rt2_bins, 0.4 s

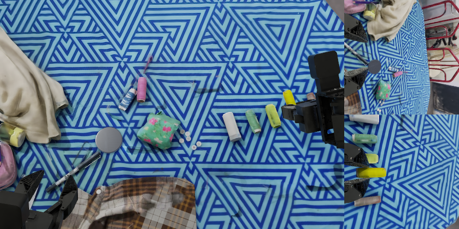R 463 -286 63, 47 1 -88, -2 -100 -2, 20. L 413 248 184, 74 -35 -57, -42 -91 0, 50. Camera 160 86 1098, 33 -9 -94, -27 -96 0

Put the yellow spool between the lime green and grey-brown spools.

0 124 119 113 126 128 128 232 128 128 128 128 128 128 116
